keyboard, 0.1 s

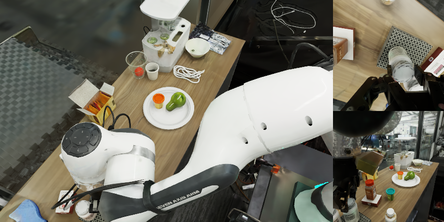R -191 708 180, -12 99 -3, 5 -2 -100, 40. Camera 851, 0 83 56, 100 0 0

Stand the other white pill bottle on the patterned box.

> x40
